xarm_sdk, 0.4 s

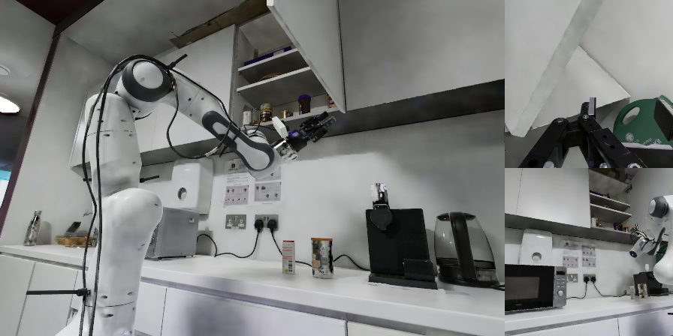R 435 -402 542, 9 -84 54, -55 -49 -67, 63. Camera -364 -580 131, 82 50 27, 51 -86 4
arm.set_servo_cartesian([435.0, -401.8, 542.1, -51.3, -30.6, 164.1])
arm.set_gripper_position(607)

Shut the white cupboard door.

arm.set_servo_cartesian([393.2, -383.4, 592.2, -44.7, -11.2, 161.3])
arm.set_gripper_position(728)
